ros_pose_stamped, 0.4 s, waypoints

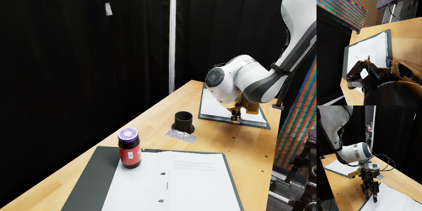R 485 -108 45, -18 -71 -68, -26 70 -66, 62. Camera 358 661 474, 55 -67 -50, -77 -63 -1
pose: {position: {x: 0.4848, y: -0.1084, z: 0.0451}, orientation: {x: 0.088, y: -0.912, z: 0.377, w: 0.134}}
gripper: {position: 0.0624}

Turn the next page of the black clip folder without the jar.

pose: {position: {x: 0.4844, y: -0.1072, z: 0.0452}, orientation: {x: 0.088, y: -0.911, z: 0.381, w: 0.136}}
gripper: {position: 0.0221}
